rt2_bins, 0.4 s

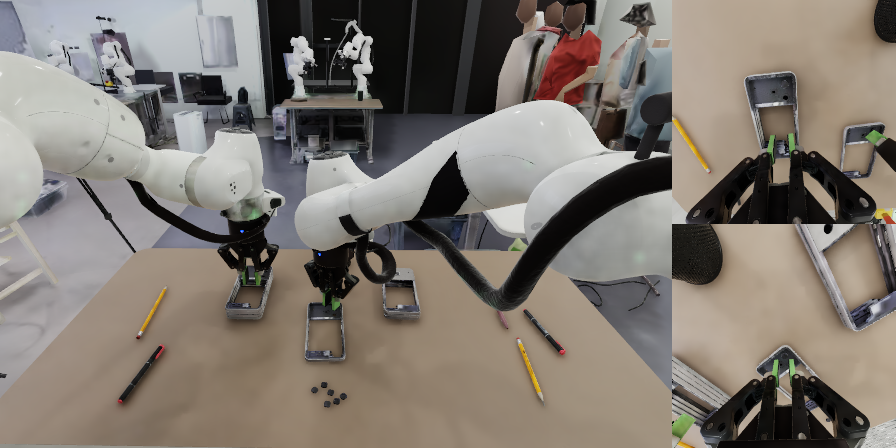R 580 11 32, 0 0 -100, -58 -82 0, 14. L 619 198 67, 0 2 -100, 0 -100 -2, 18. Camera -104 -9 585, 89 1 -46, 1 -100 0

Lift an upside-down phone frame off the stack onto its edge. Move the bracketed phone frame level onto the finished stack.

0 159 74 148 125 121 189 212 86 63 120 126 127 134 198
